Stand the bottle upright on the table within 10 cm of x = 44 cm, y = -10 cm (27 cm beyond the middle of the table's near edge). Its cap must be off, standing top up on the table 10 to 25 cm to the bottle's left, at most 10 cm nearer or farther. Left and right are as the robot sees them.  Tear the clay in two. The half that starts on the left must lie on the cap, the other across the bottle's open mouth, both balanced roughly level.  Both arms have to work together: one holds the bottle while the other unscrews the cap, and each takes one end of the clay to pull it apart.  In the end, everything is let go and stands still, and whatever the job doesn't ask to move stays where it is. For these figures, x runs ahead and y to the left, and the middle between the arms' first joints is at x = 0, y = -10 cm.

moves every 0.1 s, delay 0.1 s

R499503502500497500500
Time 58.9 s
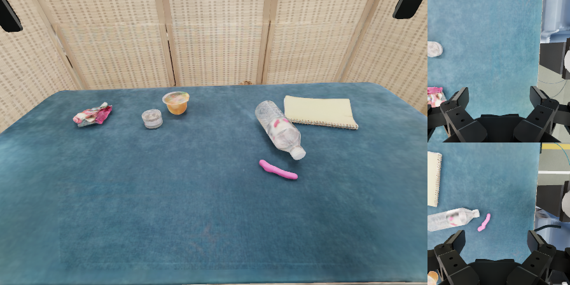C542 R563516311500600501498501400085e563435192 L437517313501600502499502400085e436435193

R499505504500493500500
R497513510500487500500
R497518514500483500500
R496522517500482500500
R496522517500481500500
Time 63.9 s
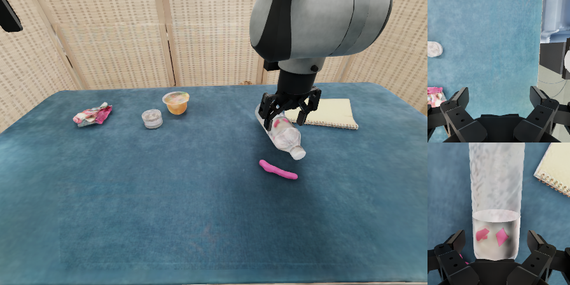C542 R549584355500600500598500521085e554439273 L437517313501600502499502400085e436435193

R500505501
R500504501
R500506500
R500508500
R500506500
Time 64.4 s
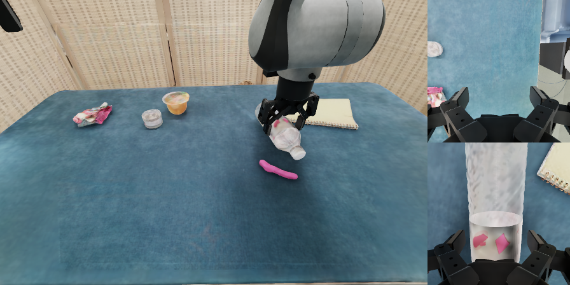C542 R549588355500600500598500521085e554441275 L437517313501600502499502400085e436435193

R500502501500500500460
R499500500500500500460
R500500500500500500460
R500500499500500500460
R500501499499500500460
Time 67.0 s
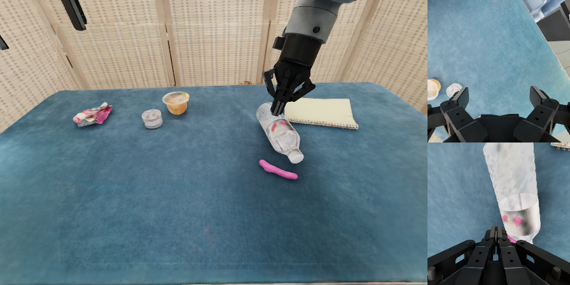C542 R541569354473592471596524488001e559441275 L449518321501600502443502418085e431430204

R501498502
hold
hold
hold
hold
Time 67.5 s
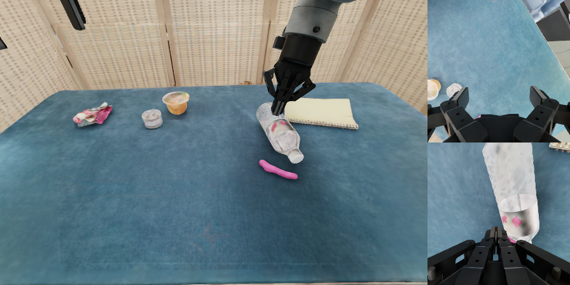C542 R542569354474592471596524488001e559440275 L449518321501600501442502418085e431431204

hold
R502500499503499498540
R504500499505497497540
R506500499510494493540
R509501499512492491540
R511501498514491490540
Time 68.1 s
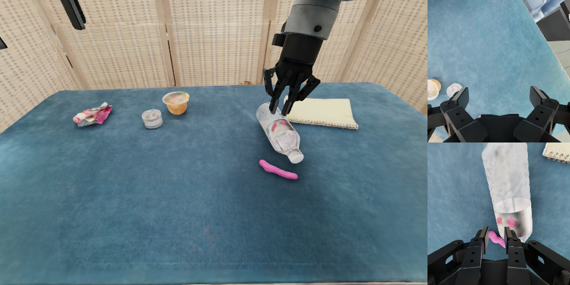C542 R544569355482596479598518497028e558438271 L449518321501600501442502418085e431431204

R513502497514491490540
R512501499513492491540
R508501498511493492534
R504506500506496495525
R503511500503499497515
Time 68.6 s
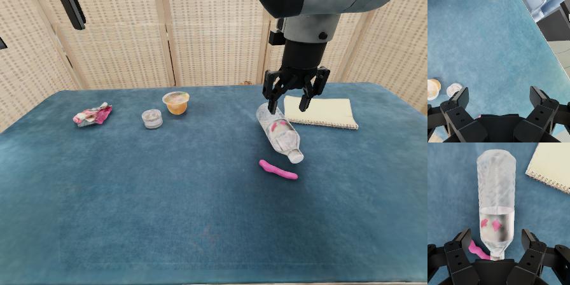C542 R548569354499600499599501514074e557434264 L449518321501600502442502418085e431431204

R502521502501500499506
R501525502
R500520501
R499514502
R499511502
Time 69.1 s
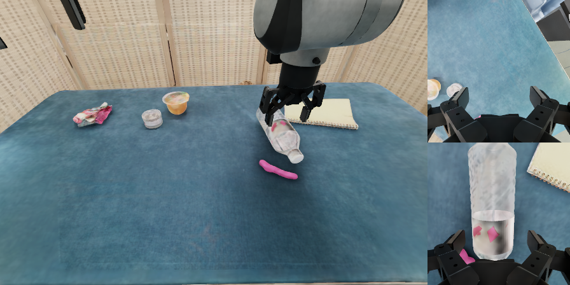C542 R549579354501600501599498514085e556437269 L449518321501600502442502418085e431431204

R499514501
R500513501
R500508502
R500506502
R499508501
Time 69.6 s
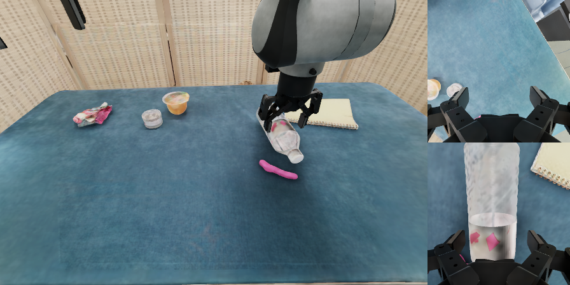C542 R549584354501600501599498514085e555439272 L449518321501600502442502418085e431431204

R499509501
R499507501
R500504502500500501460
R500502501500500501460
R500502501500500501460
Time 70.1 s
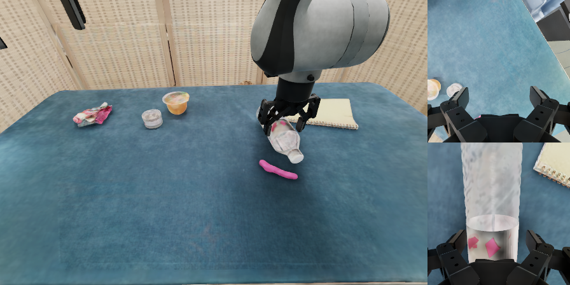C542 R549587354501600501599499514072e555440274 L449518321501600502442502418085e431431204

R500502501500500500460
R499502501500500500460
R499502500500500500460
R500502500500500500460
R500502500
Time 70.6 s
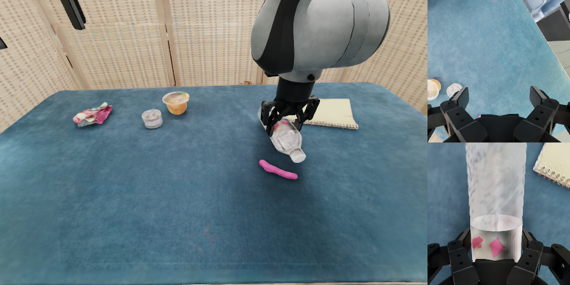C542 R549586354501600501599499514064e555440274 L449518321501600502442502418085e430431204

R500502500
R500502500
R500502500
R500502500
R500499500 L500500500500503500466
R500496500 L500500500500505500466
R499488500496503503490 L501500501500509500469
R499481499493506505490 L501500501500513500478
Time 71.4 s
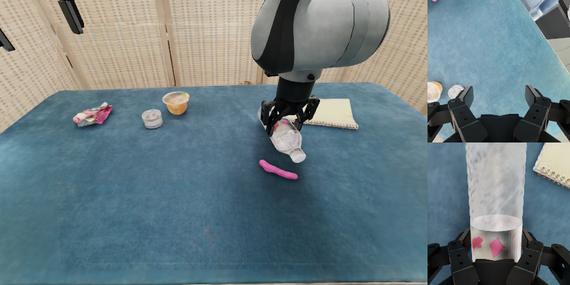C542 R549586354500600500599500513064e556440274 L449518321501600502437502422068e430430204

R498474501490509509490 L505500504500514500488
R496475500488510510490 L507501506499514500500
R490476500487510511490 L514502511499514500500
R487475502488510510490 L517502513500514500500
R482476502488511510490 L523502518500514500500
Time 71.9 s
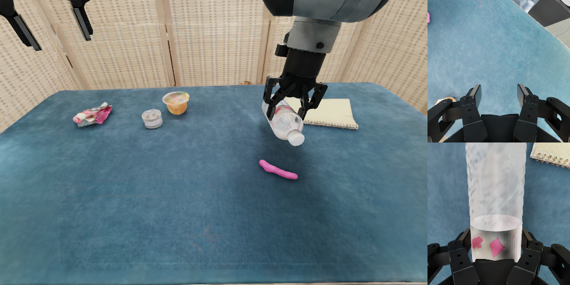C542 R546573354481596480598517491064e559439273 L455518325501600501417502444051e429429210

R480476502487511510490 L527502519500514500500
R477477503488510510490 L529503522499514500500
R475478504489509509490 L529503521499513500500
R482485503493506506490 L520501515500508500500
R479485503492507507490 L521500515500508499500
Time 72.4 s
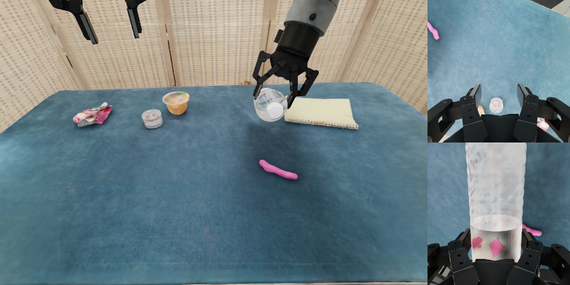C542 R535563354464587467592527471064e561441275 L467520334501600500407501464051e432427223

R474482503489510509490 L524501516500512499500
R481486503492506507490 L519502514499508500500
R482491505493507506490 L519503514499508500500
R476493502490510508490 L521501515500512500500
R472494504488511511490 L528501519500514500500
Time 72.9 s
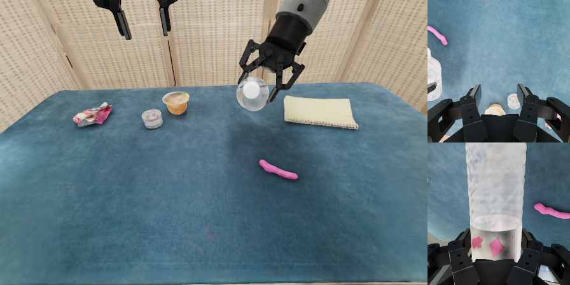C542 R523556355446574459581532450064e562445280 L479520342501600501401501485051e437426234

R475497506488511511490 L527504519499515500500
R477497504488511511490 L522502517499514500500
R478496504488511510490 L520500515500514500500
R480495504488511510490 L520501512499514500500
R482497503488511510490 L519502512499514500500
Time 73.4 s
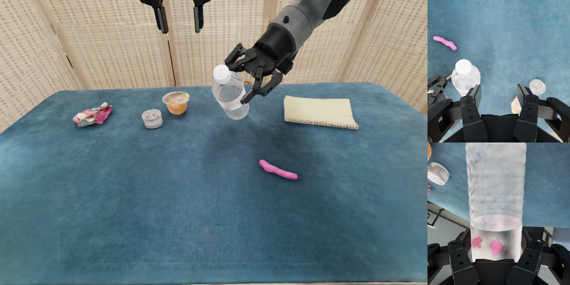C542 R511556357427554458564531430064e563450287 L490522350500600500401500510051e443427244

R484497503488511511490 L516501512499514500500
R485496504488511511490 L516500511499514500500
R487496503488511510490 L514501508499514500500
R489497503488511510490 L512502509499514500500
R491499502489512510490 L510504507499514499500
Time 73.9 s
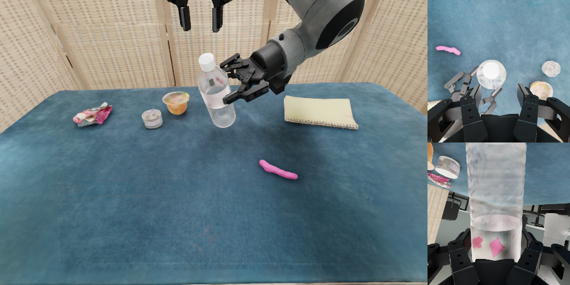C542 R504556358411530465542522412064e567456292 L498523356500600500407500537051e448430251

R493502503489512510490 L509506506499514499500
R495504502488511510490 L508508504500514500500
R495504502489511510490 L507509504500514500500
R498502502494507506490 L504505502500508500500
R500501501496505504490 L501505502500504500500
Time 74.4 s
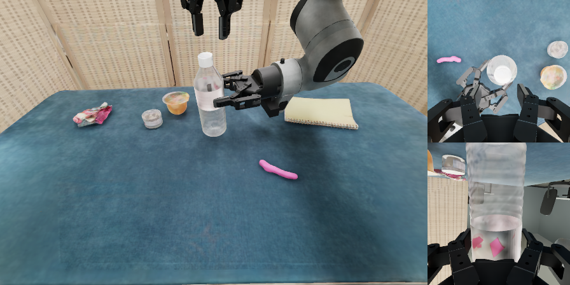C542 R501559358402508479521507403064e571461295 L502526358499600500419500559051e450431255

R499500504495505505490 L501505501500505500500
R499503502495505505490 L502507501500505500500
R501506500498503503490 L502507501
R500502502 L500507500
R499500502 L500505499
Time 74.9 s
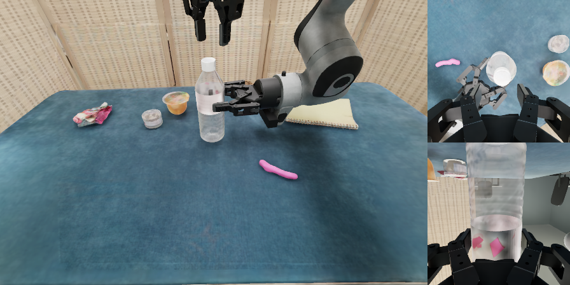C542 R501561359401501485515501401064e572464297 L502529359499600500423500564051e451432256

R499501502 L500504500
R500501502 L501502500
R500499502
R500498502
R500498502
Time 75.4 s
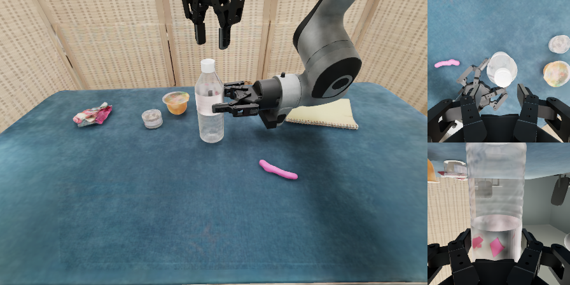C542 R500562359401501486515501401064e573465297 L502530359499600500423500564051e451432256

R500498502
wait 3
R501502500 L498500501
R501504500 L495500501
R500506500 L494505502
R500506500 L494510501
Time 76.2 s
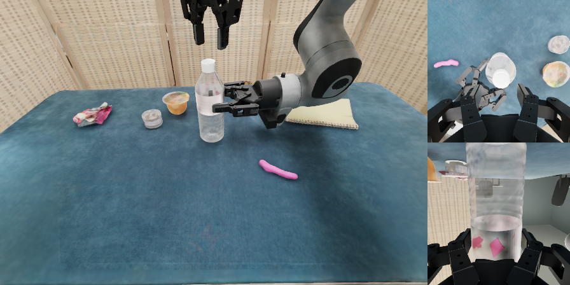C542 R500563359401501486514501401064e573465298 L501531359499600500423500564051e451432257

R500504500 L497516500
L499517500
L501515500
L501509500
L501506500
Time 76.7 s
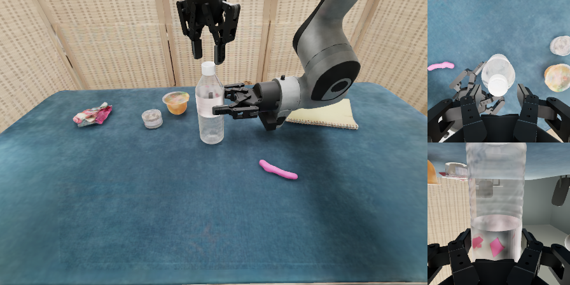C542 R500563359401501486514501401064e573466298 L500539360499600500423500564051e452433259

L500506500
L500508500
L500508500
L500506500
L500505500499500499464
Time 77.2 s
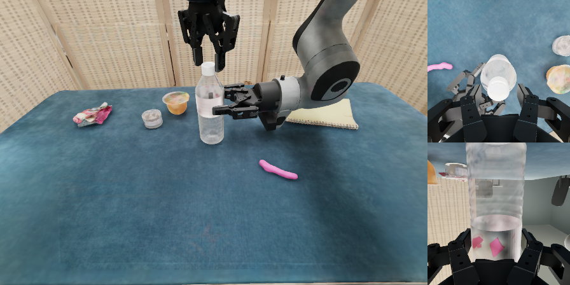C542 R500564359401501486514502401063e573466298 L500542360499600500423500564051e452433260

L500504500499500499464
L500502500500500499460
L501500500500500500461
L500499500500500500470
L500499500500500500471
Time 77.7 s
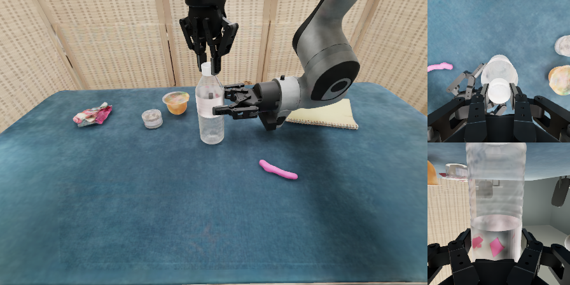C542 R500564359401501486514501401063e573466298 L500543359500600499423501564029e453434261

L500499500500500500471
hold
L500500500500491500490
L500500500500481500490
L500500500500466501490
L500500500500453501490
L500500500500450501490
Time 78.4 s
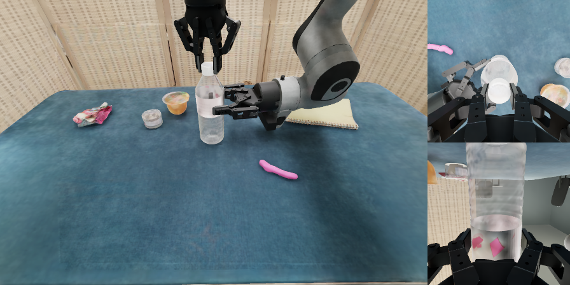C542 R500564359401501486514502401063e573466298 L500543359500600499404501528029e453434260

L501500500500449501490
L501500500500449500490
L501500500500448500490
L501499500500449501490
L501499500500448501490
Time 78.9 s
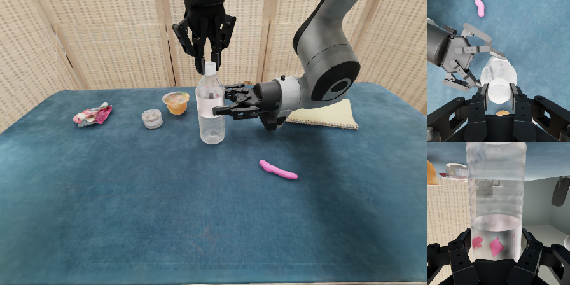C542 R501564359401501486514501401063e573466298 L500543359501600499430499428029e453434260

R499498500 L501500500500451501490
R499498500 L501502501501453501490
R499498500 L501502501501470501490
L501502501501486500490
L501502501500495500490
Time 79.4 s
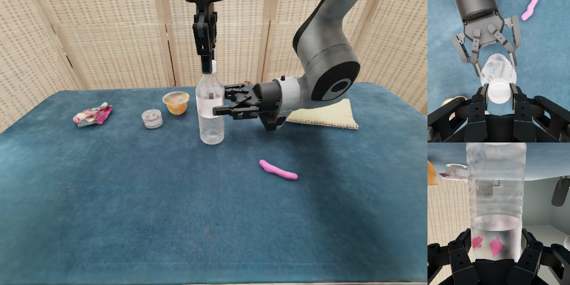C542 R501564359401501486514501401063e573466298 L500542359500600499491499400029e454433259

L501503501
L501503501
L501503501
L501503501
L501503501
L501503501
L501504501
L501499501
L501495501
L501484501
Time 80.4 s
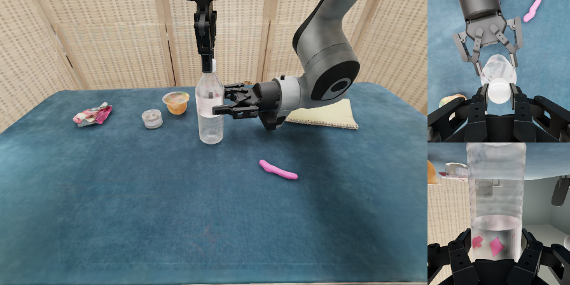C542 R500563359401501486514502401063e573466298 L500541359500600499491499400029e453433259

R500503500 L501476501
R501505500 L498477499
R501503501 L494487496
R502501503499501500522 L481498491
R501500502499501500522 L471500487
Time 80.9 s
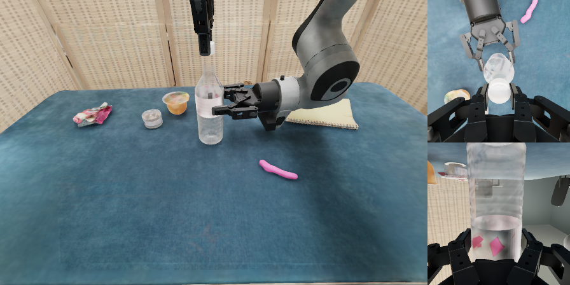C542 R500563359401501486514501401063e573466298 L497532358499600499491499400029e450431254

R500501501500500500522 L465501484
R500501500500500500515 L468503484
R500501500500500500505 L478504488
L480512490
R501500500 L478518489
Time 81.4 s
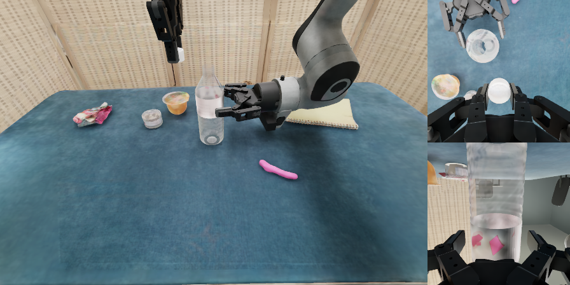C542 R500564359401501486514501401085e573466298 L483534352500600499491499400029e444428248

L474524488
R504499501 L476524489
R506499501 L480525490
R508499501 L482529490
R505500500 L487521493
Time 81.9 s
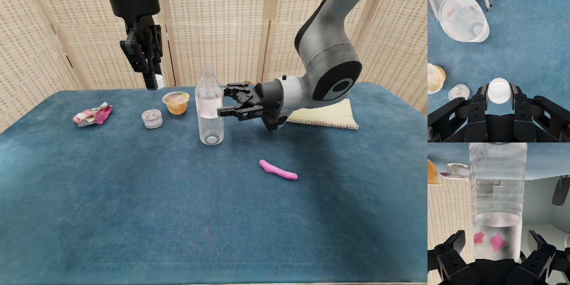C542 R502564359401501486514501401085e573466298 L470548346500600499491499400029e442428247

R507500500 L488522496
R509500501 L489526495
R513500501 L486534493
R513500501 L491536496
R512501501 L497533499
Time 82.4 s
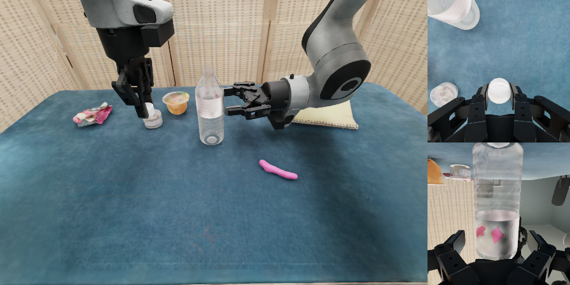C542 R507564360401501487513501401085e575466298 L464560343499600499491499400029e443429251

R510500502 L500529500
R512500502 L500530499
R514500501 L500532500
R511500501 L501524500
R510500501 L501523500
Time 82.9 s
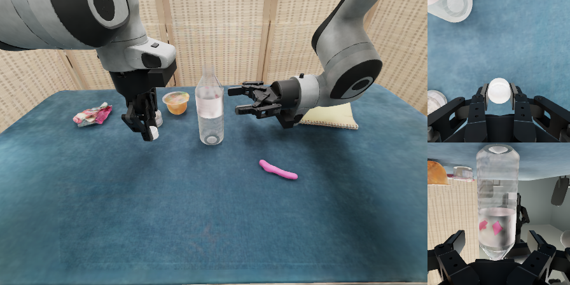C542 R513564361401501487513501401085e578467298 L463577343499600499491499400029e448433261

R510500501 L502519500
R510500501 L500520500
R509500501 L501518501
R505501500 L502512501
R504501500 L500511500
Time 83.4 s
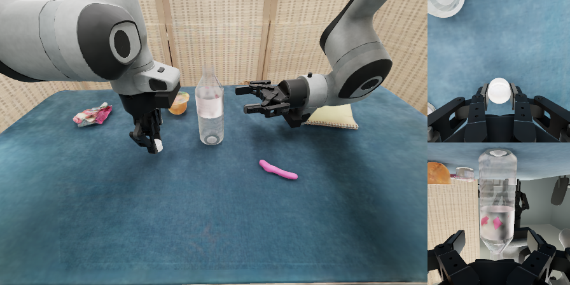C542 R518563361401501486514501401085e579468298 L464586343499600499491499400029e452437268

R504500500 L500511500
R503500500 L501506501
L501505500
L500506500
L500509499
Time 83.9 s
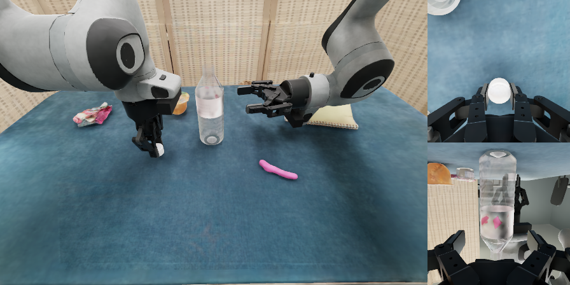C542 R519564361401501486514501401085e580468298 L464590343500600499491499400029e453439271

L501509500
L501505500
L501503501
L500502500
L501502500
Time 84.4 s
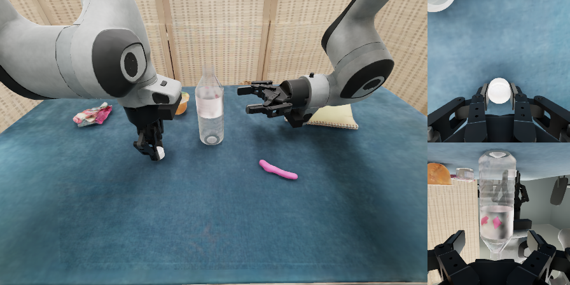C542 R519564361401501486514501401085e580468298 L464592343500600499491499400029e453441273

hold
hold
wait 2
R503500498499501498500 L500501500500499500518
R505500495499502496500 L500500500500499500518
R510500487499505493500 L500500500500500500518
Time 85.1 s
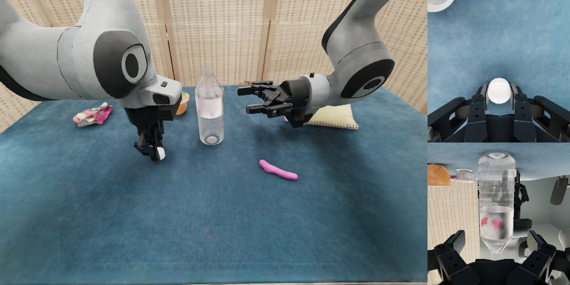C542 R519564361401502487513500401085e580467297 L464593343500600499492499400032e453441274

R513499482499506490500 L500499500500500500512
R516500478499507489489 L500494500
R517499478500507489489 L500488500
R517501477499507489482 L500476498
R517500477499507489490 L500469495
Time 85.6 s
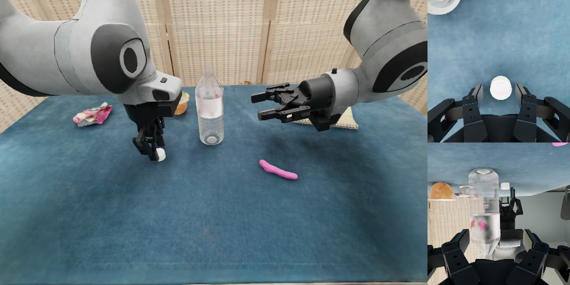C542 R529564350403522498501496400071e578452285 L464588343500600499492499400047e453439270

R516499477499507489482 L510474487
R516500477499507489489 L520484480500501500500
R513501481499506491482 L528496476500504499500
R510500486500505493490 L528499477499506498500
R509500488500504494492 L526500479499506498500
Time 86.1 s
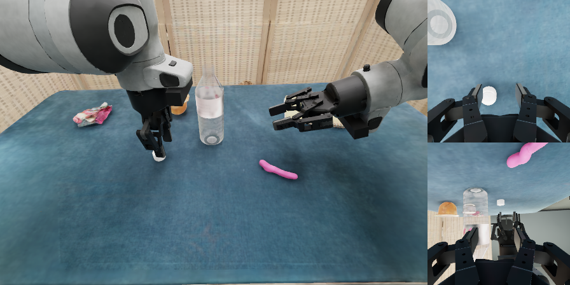C542 R536564341408538506491495401047e575441273 L473581335501600499487499401047e451434261

R507500490499503496500 L519499485499504498500
R508500489499504495500 L522499487499505498500
R510501488499504494500 L526499488499508498500
R512500483499504492500 L534500485499509497500
R506498489500503496500 L521500490499505498500
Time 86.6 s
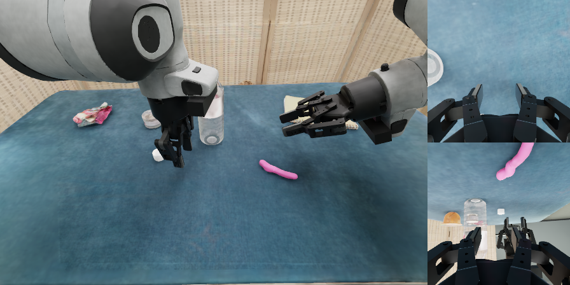C542 R541565335413547511484494401043e573436266 L487581327504600497474498403047e453433259

R507501490500503495500 L518501497499505498500
R510505487499504494500 L525501500499508497500
R513504484499505492500 L536501498498509497500
R512505483499505493500 L535501499498510497500
R512511483499505492500 L532500503498510497500
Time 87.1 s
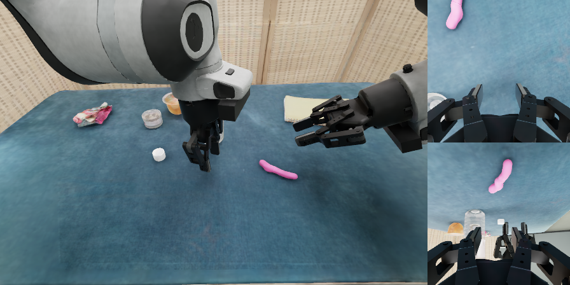C542 R547566328419557516477495403043e571432257 L502581325508599494461498408047e457435260

R511513484499504493500 L528500502498508497500
R509514487500505492500 L529501504498510497500
R509516489500506491500 L530501507498512496500
R505514491500504493500 L523501507498508497500
R502514495500503494500 L520501507498508498500
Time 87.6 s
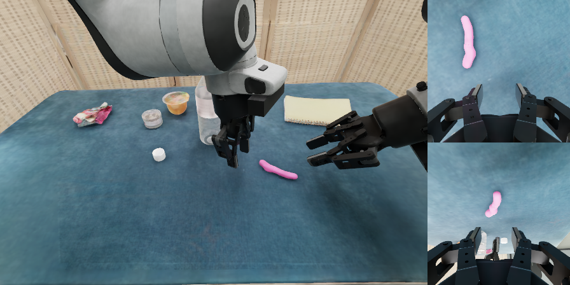C542 R552574321430568521468497405043e569430253 L517581327513599489444498417047e461438265

R502514500500504494500 L519500507498511497500
R501515498499504494500 L518499508498508498500
R499511498499502497500 L514501507498507498500
R501507501 L511501504499508498500
R500507500 L512500504499507498500
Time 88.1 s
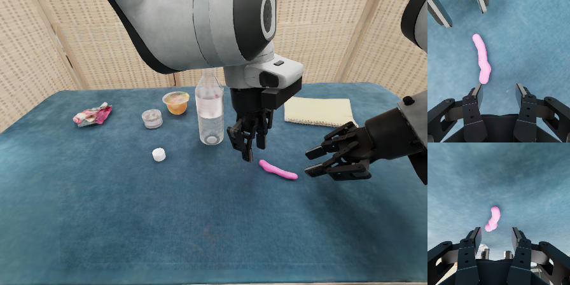C542 R553580320437574524464499407043e568431256 L526581331515598485431499427047e464442270

R500507500 L510500504499505498500
R501504500 L507500503499503499500
L506500502
L507500502499502500500
R500501500 L507500502
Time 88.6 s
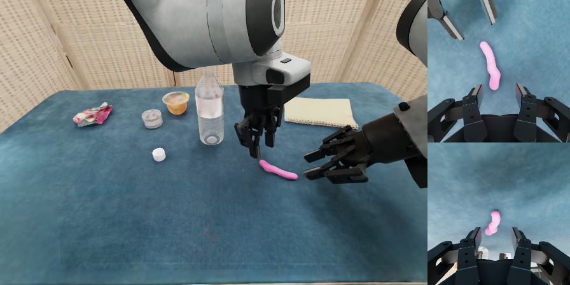C542 R553582321437574523464499407043e569432259 L531581332516597483426500432047e465445273

L506500503499502500500
L502500501
L501500500
hold
hold
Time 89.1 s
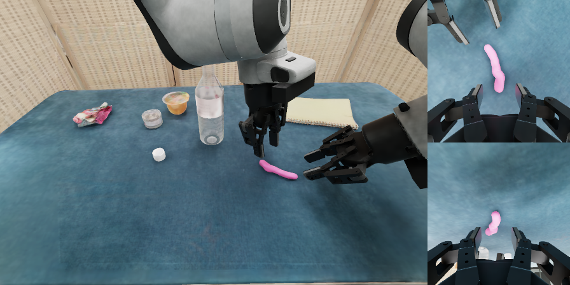C542 R553582321437574524464499407043e568432260 L533581333516597481425500434047e466446275

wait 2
R498502501500500499500 L500503499
R495504502 L501507499
R490510505 L502515498
R488513507 L503518498
R492511506 L503513498
R494508504501501499495 L503508499501501500489
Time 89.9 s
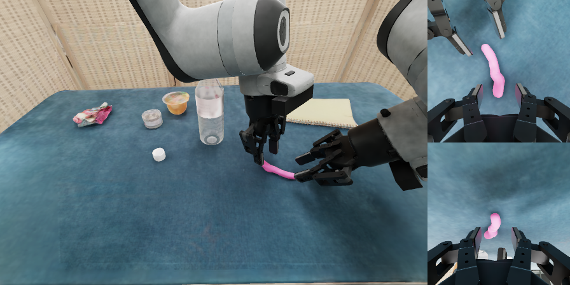C542 R549586322438574524464499407043e568434263 L534587332516597481425499434047e468448277

R495506504501501499495 L502506499501501500489
R493507503 L501509499501500500492
R494507503 L501509499
R497504503 L501505499
R497504502 L501503499
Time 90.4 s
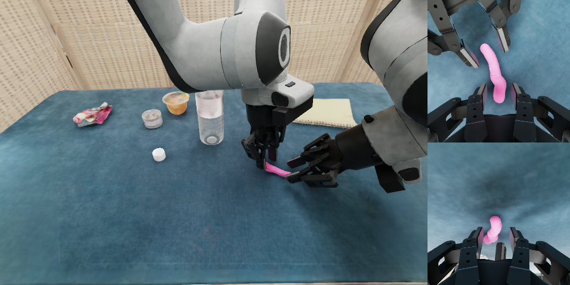C542 R546590323438575525463500407038e567436268 L534591331515597482424500435036e469451278

R497505503 L500503500
R496506503 L500504500
R498505502500500500463 L500503500500500500464
R500502501500500500463 L501501500500500500464
R501499501500500500466 L501500500500500500467
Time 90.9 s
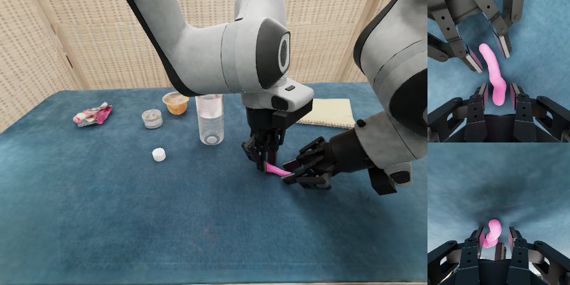C542 R544592324438575525463500407029e567438270 L535593331515597482424500434028e470451279

R501500499500500501476 L500500500500500500476
R501500499500500501485 L500500500500500500479
R501500499500500501486 L500500500500500500479
R501500499500500500486 L500500500500500500479
R500497499 L500498500
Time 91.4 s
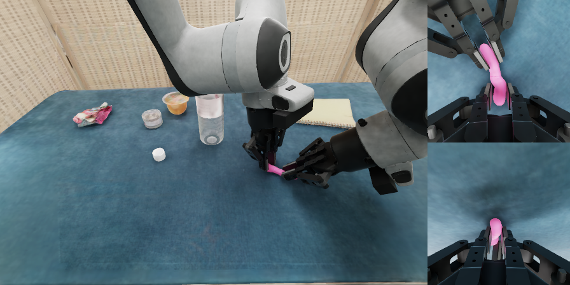C542 R545591324438574525463500407014e567437269 L535593331515597482424500435021e470451279

R500495500 L500496500
R500491500 L499492500
R500489500 L499490500
R502489498 L496490502
R504490496 L494490503
R508490494 L491490506
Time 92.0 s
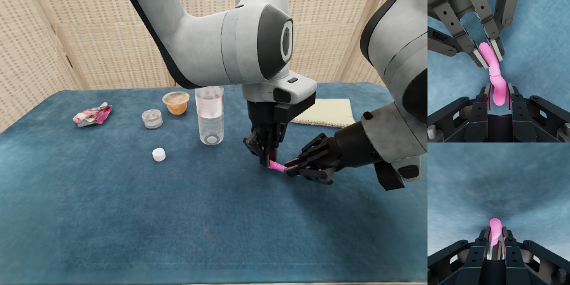C542 R545588324438575525463500407014e567435265 L534589332516597482424500435021e469449277

R509489494 L490490506
R508489496 L491490505
R505489496 L493490503
R502491497 L496492501
R501492499 L498493500
